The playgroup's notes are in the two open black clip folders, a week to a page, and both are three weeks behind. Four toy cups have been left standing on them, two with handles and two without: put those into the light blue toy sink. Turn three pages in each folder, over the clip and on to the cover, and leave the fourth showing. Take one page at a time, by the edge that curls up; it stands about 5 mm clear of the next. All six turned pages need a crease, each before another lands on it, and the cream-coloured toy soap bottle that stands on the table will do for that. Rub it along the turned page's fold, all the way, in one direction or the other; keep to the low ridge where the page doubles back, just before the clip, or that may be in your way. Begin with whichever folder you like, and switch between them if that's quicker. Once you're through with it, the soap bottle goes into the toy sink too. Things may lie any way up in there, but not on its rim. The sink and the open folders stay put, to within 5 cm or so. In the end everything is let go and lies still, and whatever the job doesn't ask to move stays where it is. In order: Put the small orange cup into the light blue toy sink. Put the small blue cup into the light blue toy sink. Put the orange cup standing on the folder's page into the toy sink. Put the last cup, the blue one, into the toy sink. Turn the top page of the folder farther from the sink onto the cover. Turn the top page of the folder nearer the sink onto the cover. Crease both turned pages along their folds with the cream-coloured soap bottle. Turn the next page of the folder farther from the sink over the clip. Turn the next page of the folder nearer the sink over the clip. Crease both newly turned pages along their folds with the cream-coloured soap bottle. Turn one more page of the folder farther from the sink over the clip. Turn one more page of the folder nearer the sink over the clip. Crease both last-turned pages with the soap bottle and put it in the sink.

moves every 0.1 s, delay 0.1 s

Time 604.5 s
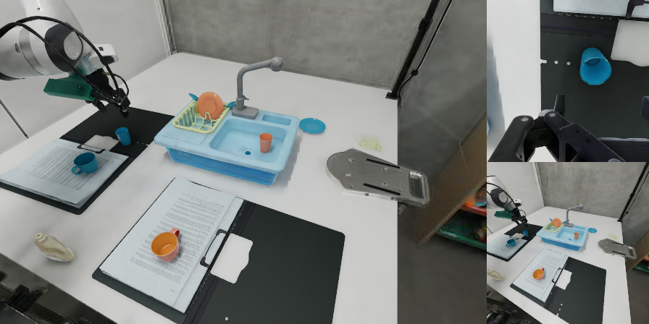C543 R397613427506598520404500527078e393489313

R500503501
R500503501
R500503500
R500502500
hold
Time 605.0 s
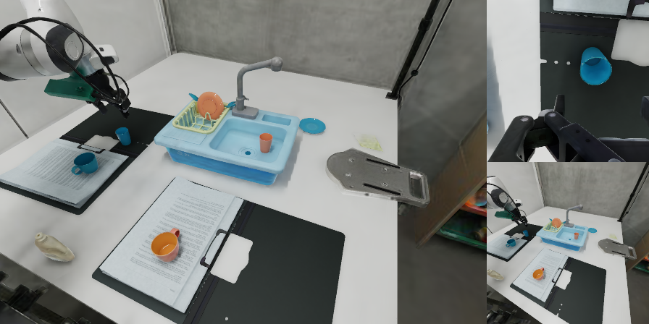C543 R397613427506598520404500527078e393489314

R500510500
R500520499
R500529499500500501500
R500534500
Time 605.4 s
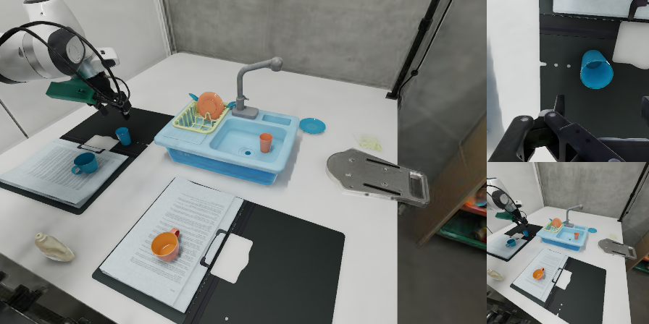C543 R397616427506598519404501527078e393491314

R500531503
R500526505
R500520506
R500517506
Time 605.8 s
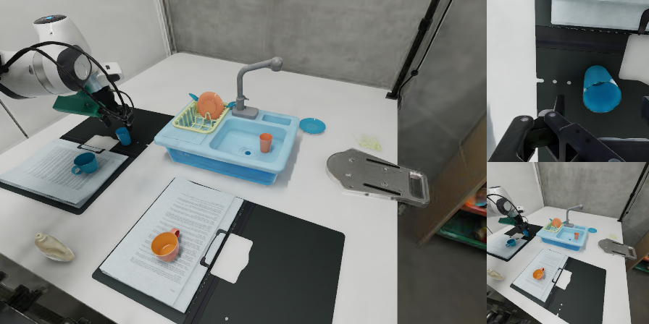C543 R397626426506598518404501527078e393497317

R500516506
R500516505
R501511505
R501507505
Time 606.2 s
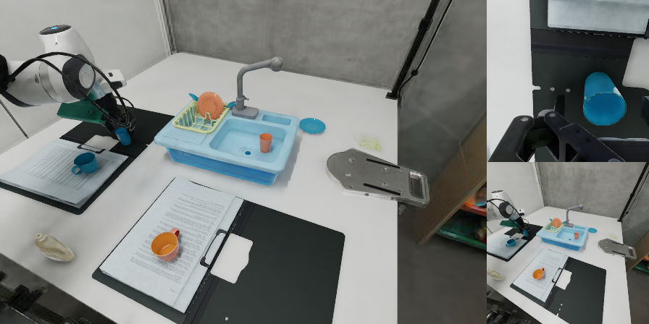C543 R397631426506598518404501527078e393501318

R501502505503500501460
R500499504503500501460
R500499503502500501460
R500499503502500501460
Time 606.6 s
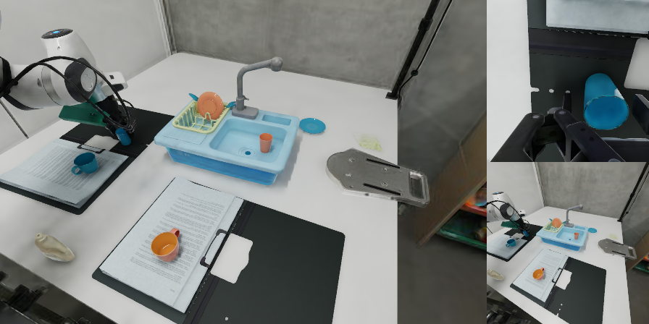C543 R397632426506598519404500527060e393502318

R501499502502500501460
R501500501501500501460
R501501499500500501460
R500501498500500501460
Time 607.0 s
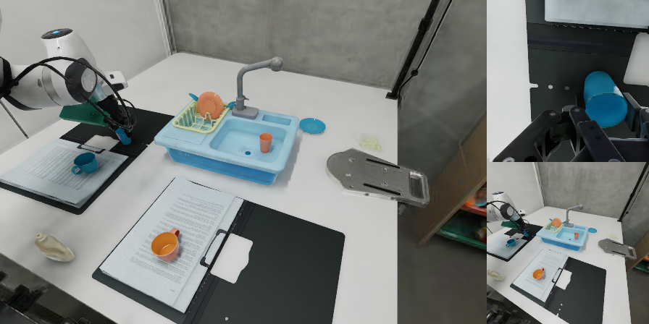C543 R397632427506598520404500527042e393502318

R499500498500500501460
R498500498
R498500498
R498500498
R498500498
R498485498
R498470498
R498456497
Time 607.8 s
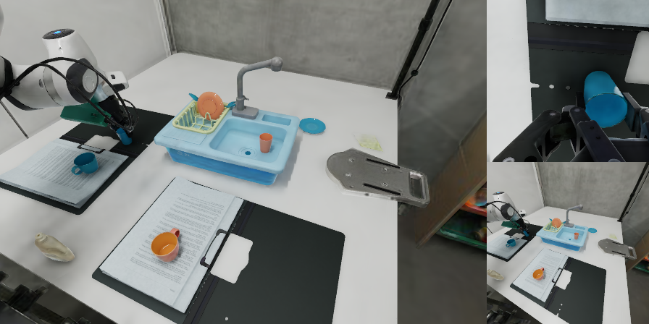C543 R397631428505598521404499528042e393501317

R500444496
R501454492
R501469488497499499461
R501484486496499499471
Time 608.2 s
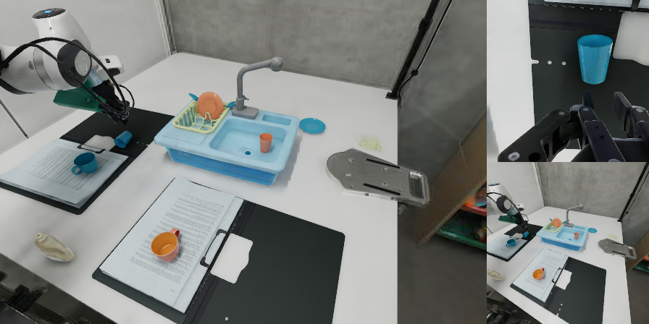C543 R397619430505597523404498528024e393496316

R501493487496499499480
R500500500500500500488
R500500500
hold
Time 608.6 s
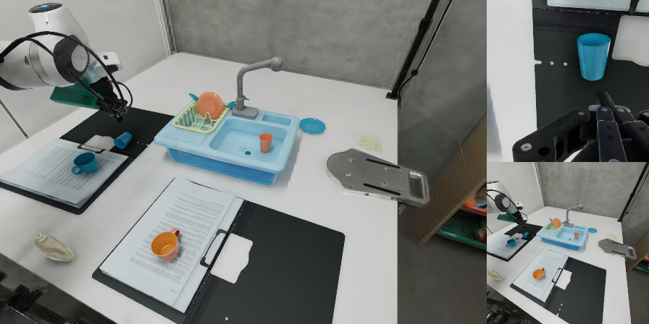C543 R397618429505597522404498527000e393493315

hold
R500501499500498500540
R499504497500496500540
R499507495499494500540
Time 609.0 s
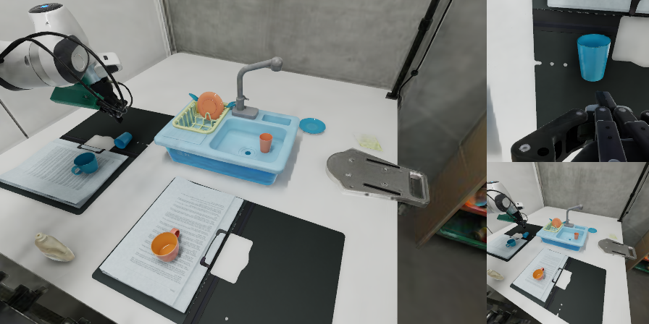C543 R397619429504597522404498527008e393493315

R500508493499493499540
R500509493499493499540
R501509493500493499540
R501516496500494499533
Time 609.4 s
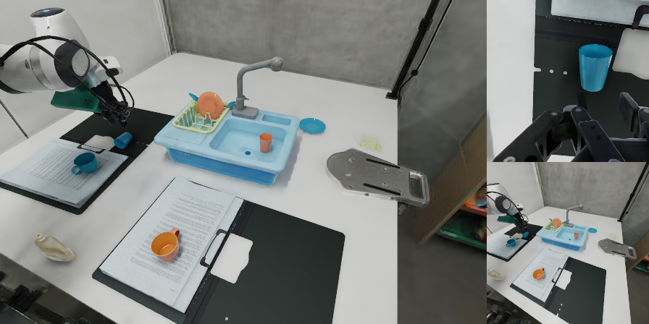C543 R396621426503598521402499521044e394493315

R501523498500496499524
R502527501501497499515
R502529503501498499506
R502527506
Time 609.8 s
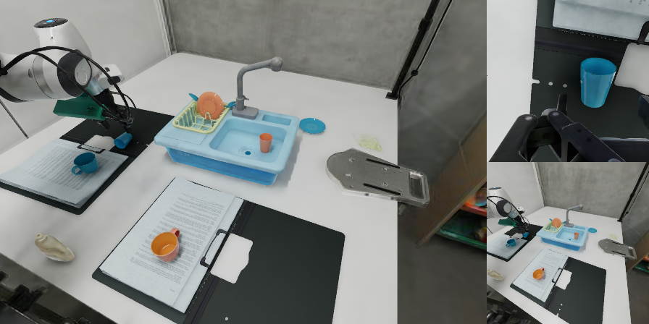C543 R396626424502598520402499518073e394495316

R503524509
R503521511
R503520512
R503514512
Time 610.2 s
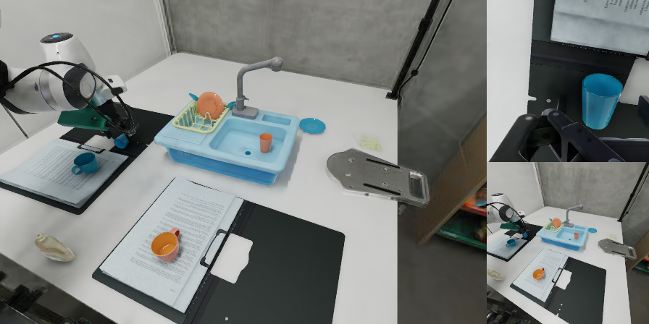C543 R395633422502598519402498518073e395500317

R503509512
R503505512502499498460
R503502512502499498460
R503502511502499498460
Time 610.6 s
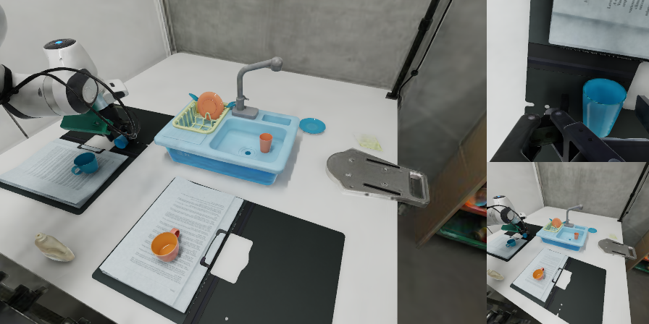C543 R395636423502598520402498518060e395503318

R503502509501499499460
R503503506501500499460
R502503503500500499460
R501502500500500500462
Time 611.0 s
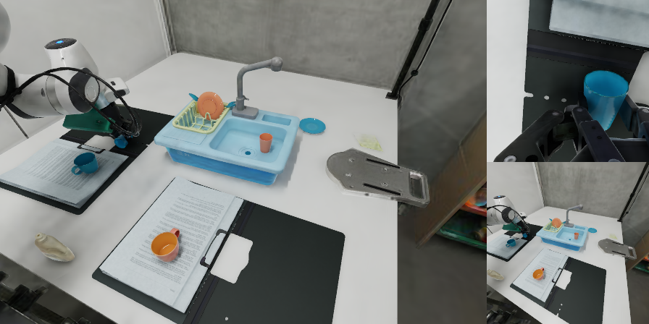C543 R396636425503598521401499516038e395504318

R501502499499500500462
R501502498499501500462
R501502498
R500502497
R500502497
R500502497
R500492497
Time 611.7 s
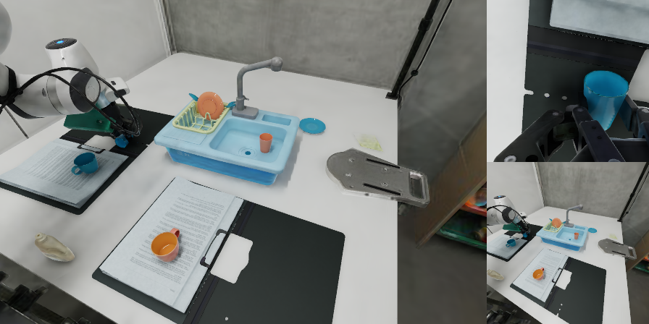C543 R396636426503598522401499516037e395504318

R500481497
R500462497
R500442497
R499446496
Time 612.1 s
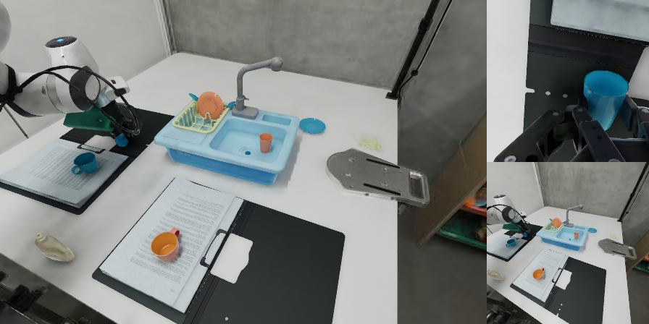C543 R396634427503598521401499517037e395503318

R498456492
R497473487
R496485485
R496490486
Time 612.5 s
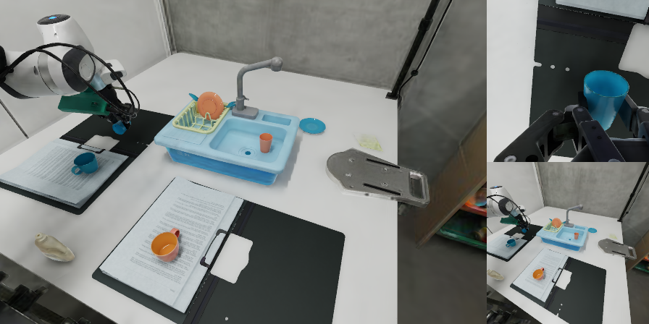C543 R397624429504598522402500517037e395497316

R496489488
R497488490
R498491491
R499496491
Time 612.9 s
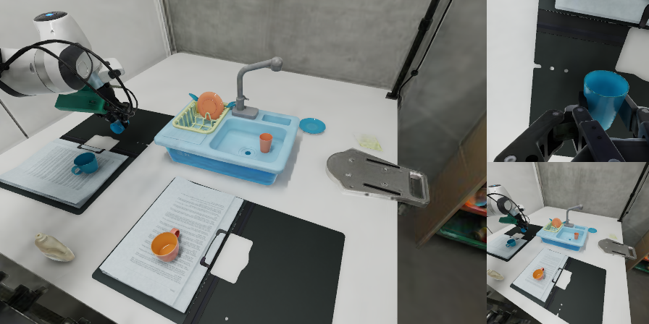C543 R396622427503598521401500517037e395495316

R499501493
R500504496
R500505500
R500503503
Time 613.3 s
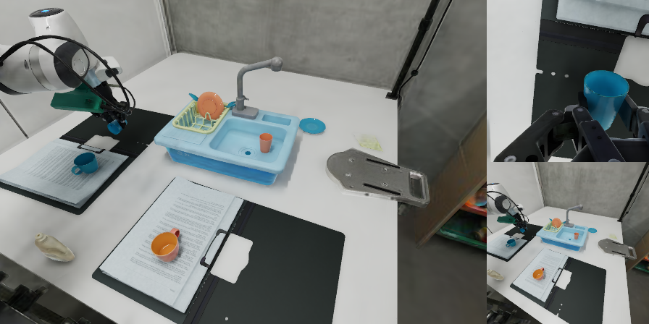C543 R396621425503598520401500517037e395492315

R500502504
R500501504
R500502504
R500502504
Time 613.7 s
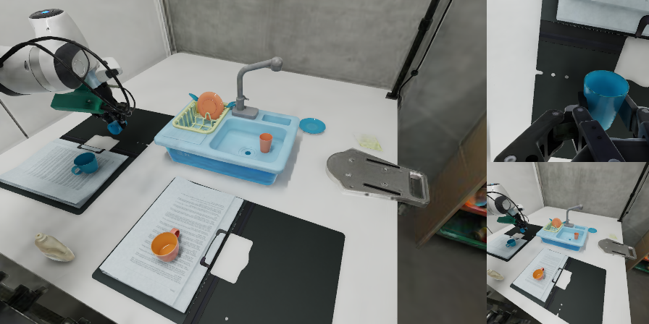C543 R396621425503598520401500517037e395492315

R500502503
R500502503
R500502503
R500502503
R511493502
R522484501500502500490
R534475499
R541469496500503500490
R543466492
R542467488498503501490
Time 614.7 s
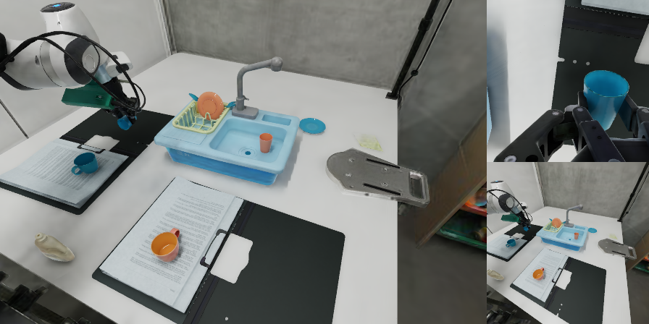C543 R406616427504597523402500520037e399491314

R530474485497502501490
R529478482496502501490
R530481481496502501490
R529483481496502502490
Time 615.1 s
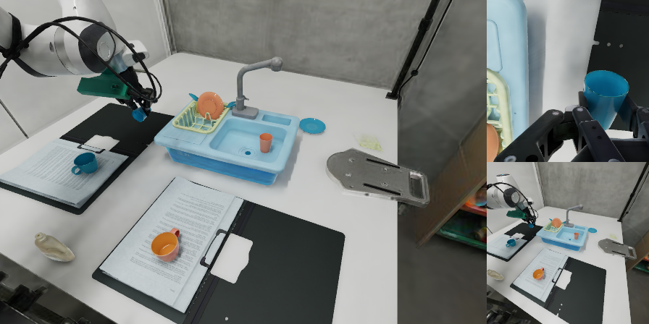C543 R419610427506597523403500524037e404487312

R535486481497502502490
R538487481497502502490
R539489482497502502490
R540491482497502502490
